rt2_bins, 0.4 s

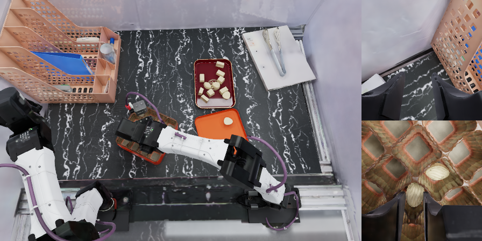R 221 144 59, 46 18 -87, 39 -92 1, 24. L 259 518 245, 47 78 -42, 88 -46 13, 40. Camera -10 23 894, 34 0 -94, -1 -100 -1

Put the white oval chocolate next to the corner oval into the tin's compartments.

0 129 128 127 128 127 127 154 128 128 128 128 128 128 144
